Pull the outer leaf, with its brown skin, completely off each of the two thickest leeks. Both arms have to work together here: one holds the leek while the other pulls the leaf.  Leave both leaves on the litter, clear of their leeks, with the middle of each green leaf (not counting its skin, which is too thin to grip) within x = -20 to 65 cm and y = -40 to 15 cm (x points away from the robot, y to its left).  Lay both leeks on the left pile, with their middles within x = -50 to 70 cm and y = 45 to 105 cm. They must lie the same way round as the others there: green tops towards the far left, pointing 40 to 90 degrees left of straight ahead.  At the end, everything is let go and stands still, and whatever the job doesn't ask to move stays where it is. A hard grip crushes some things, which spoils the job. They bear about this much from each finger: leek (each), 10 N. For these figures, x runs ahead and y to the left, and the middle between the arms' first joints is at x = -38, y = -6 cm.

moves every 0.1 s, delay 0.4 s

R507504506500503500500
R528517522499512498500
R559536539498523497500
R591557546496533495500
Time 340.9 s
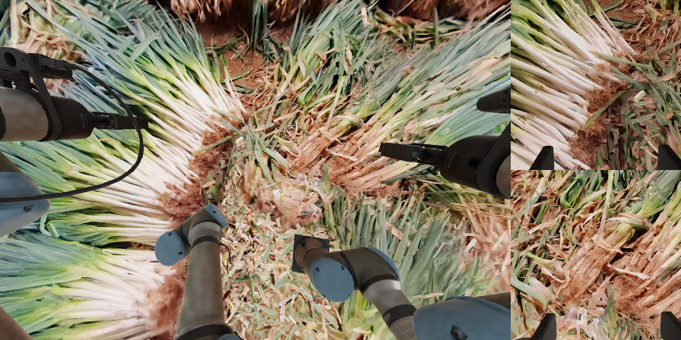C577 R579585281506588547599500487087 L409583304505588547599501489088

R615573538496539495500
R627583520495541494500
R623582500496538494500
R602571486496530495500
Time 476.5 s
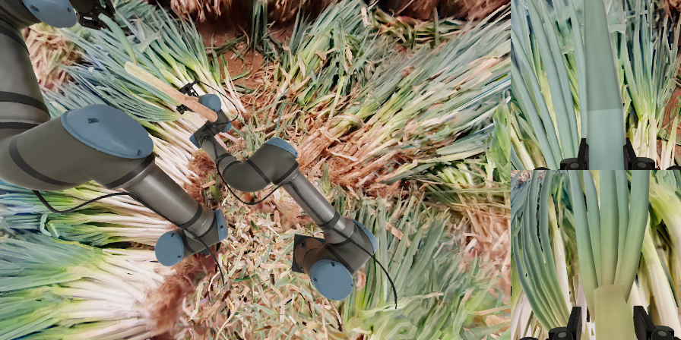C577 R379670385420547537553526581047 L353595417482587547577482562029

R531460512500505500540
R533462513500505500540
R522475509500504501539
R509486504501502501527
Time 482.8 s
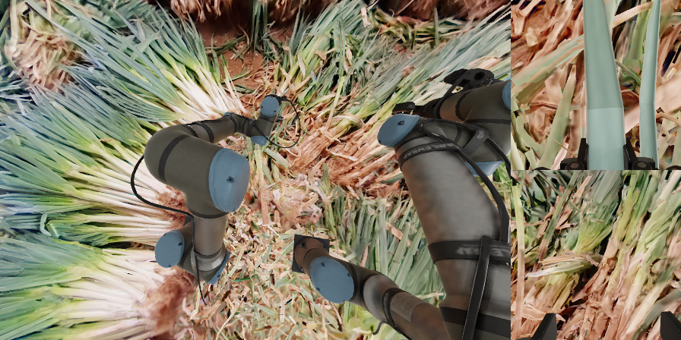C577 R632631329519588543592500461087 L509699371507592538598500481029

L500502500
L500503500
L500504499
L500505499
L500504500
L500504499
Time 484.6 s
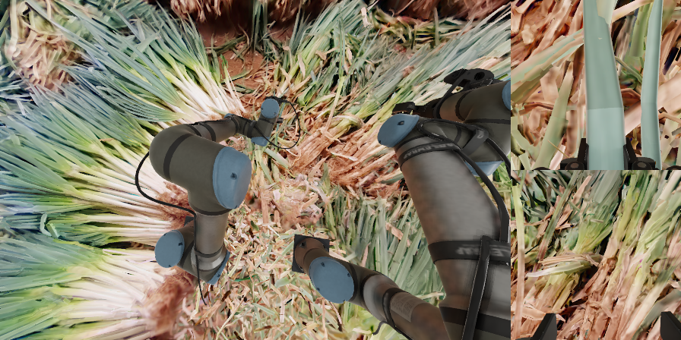C577 R632631329519588543592500461087 L509703372507592538598500481029

hold
L500499500500500500517
L500497500500500500517
L500487500500500500515
L500477500
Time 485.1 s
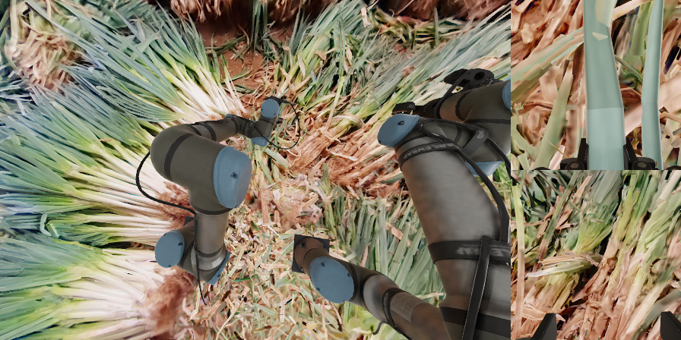C577 R632631329519588543592500461087 L509703372507592538598500481029

L500463500
L500457500
L500452500
L500453501
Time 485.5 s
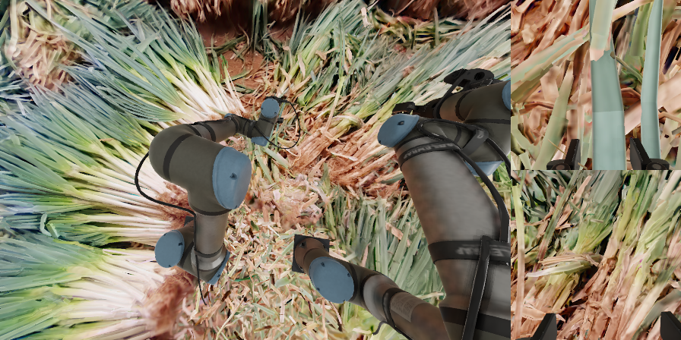C577 R632631329519588543592500461087 L509700372507592538598500481046

L500470501
L500486501
hold
hold
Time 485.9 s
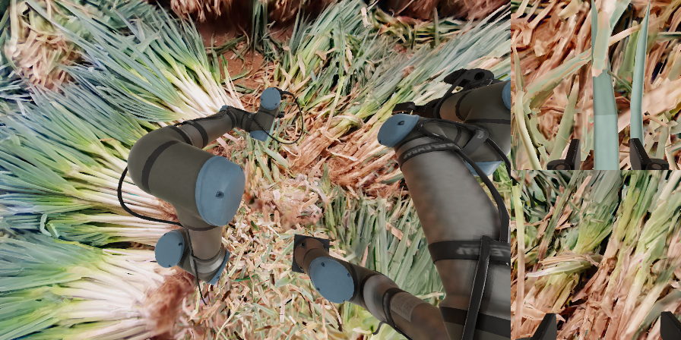C577 R632631329519588543592500461087 L509684371507592538598500481046

hold
hold
hold
hold
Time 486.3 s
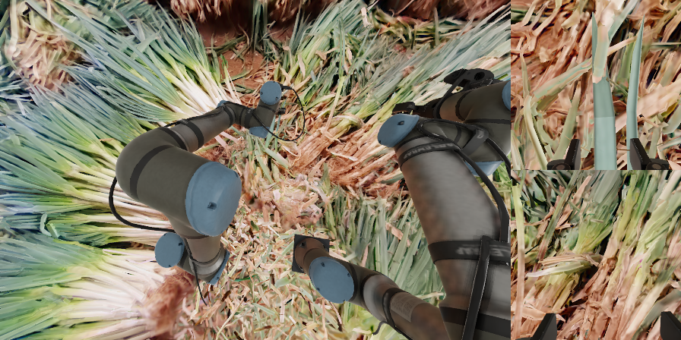C577 R632631329519588543592500461087 L509681372507592538598500481046

hold
hold
hold
hold
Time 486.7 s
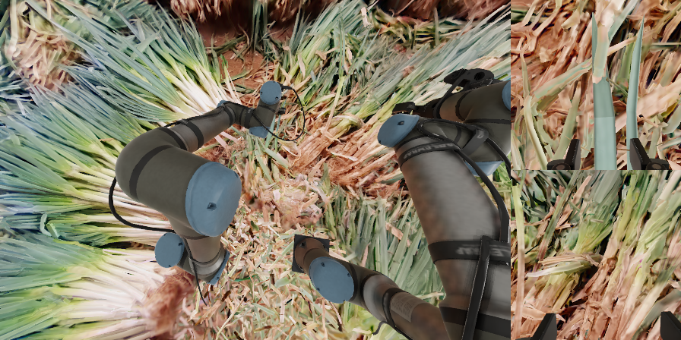C577 R632631329519588543592500461087 L509680372507592538598500481046

hold
hold
hold
hold
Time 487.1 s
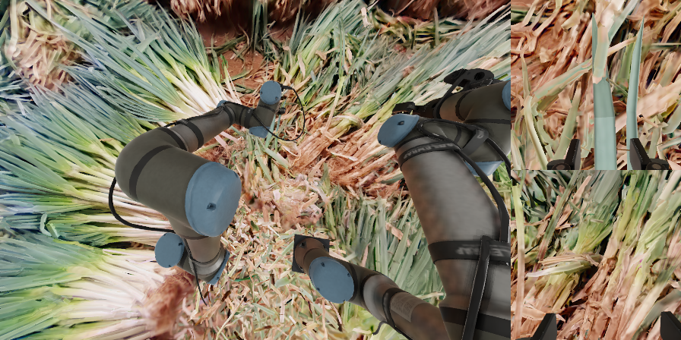C577 R632631329519588543592500461087 L509680372507592538598500481046

done
